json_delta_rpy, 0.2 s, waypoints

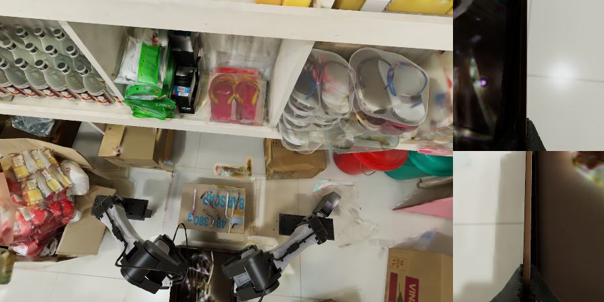R -245 -148 126, -60 0 -80, 3 100 -2, 5. L -248 159 127, -60 -4 -80, -7 100 0, 5. Camera -47 -48 1233, 35 2 -94, 10 -100 1

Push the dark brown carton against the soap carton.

{"right": {"position": {"x": 55.2, "y": 0.4, "z": 10.0}, "rotation": {"roll": 0.0, "pitch": 0.0, "yaw": -0.4}, "grip": 0.00}, "left": {"position": {"x": 55.7, "y": -4.6, "z": 10.0}, "rotation": {"roll": 0.8, "pitch": 0.2, "yaw": 0.6}, "grip": 0.00}}
